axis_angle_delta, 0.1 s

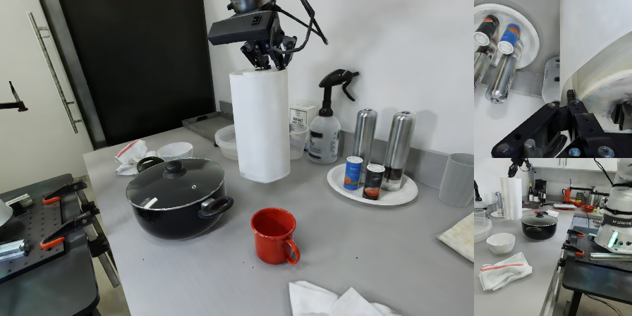R 681 -255 328, 45 11 -89, -27 96 -1, 29. Camera 248 -681 409, 51 74 -44, 80 -60 -9

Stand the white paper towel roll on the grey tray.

position: -0.5 2.2 3.6; rotation: 0.34 0.90 -0.27 1.7; gripper: 0.0
